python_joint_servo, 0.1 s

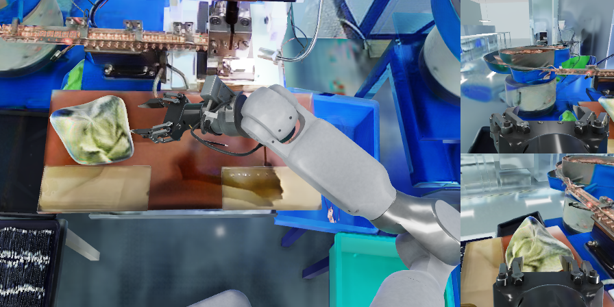R joints -26 38 -5 103 45 -38 -30, 566 -82 107, 49 71 -50, 82 -57 1, 58. L joints 76 -45 -49 -122 -49 34 8, 534 307 158, 92 -29 -26, -31 -95 -1, 88. Camera 146 -63 866, 34 -20 -92, -37 -93 7
right.servo_j([-0.461, 0.658, -0.089, 1.799, 0.790, -0.661, -0.521])
right.gripper.move(0.058)
left.servo_j([1.319, -0.785, -0.847, -2.126, -0.855, 0.591, 0.138])
left.gripper.move(0.088)

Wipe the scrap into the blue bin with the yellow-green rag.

right.servo_j([-0.359, 0.688, -0.174, 1.742, 0.782, -0.671, -0.551])
right.gripper.move(0.072)
